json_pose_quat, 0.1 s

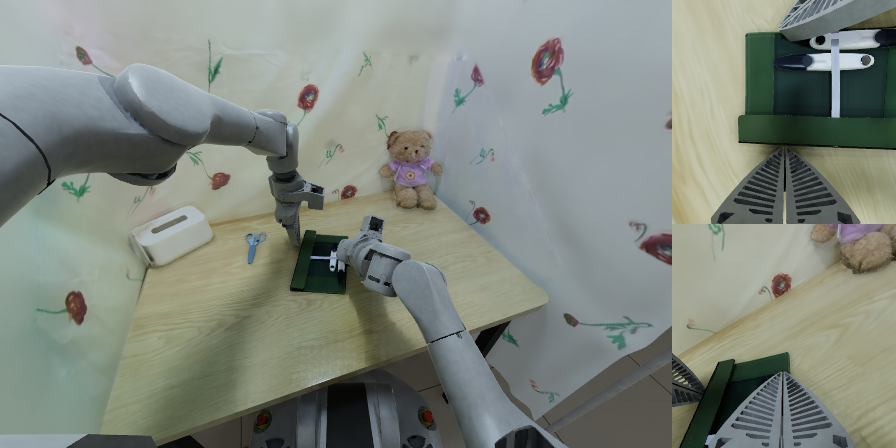R 479 -12 18, 79 17 -58, -8 -92 -37, 0. L 502 141 15, 7 -1 -100, -99 9 -7, 0. Base. Camera -115 24 578, 78 -1 -63, -1 -100 -1
{"right": {"position": [0.479, -0.012, 0.018], "rotation": [0.154, -0.882, 0.118, -0.429], "gripper": 0.000}, "left": {"position": [0.502, 0.141, 0.015], "rotation": [0.022, -0.674, 0.738, -0.024], "gripper": 0.000}, "base": [0.000, 0.000, 0.000]}

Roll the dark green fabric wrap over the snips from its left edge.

{"right": {"position": [0.475, -0.010, 0.010], "rotation": [0.152, -0.887, 0.116, -0.420]}, "left": {"position": [0.503, 0.142, 0.015]}}
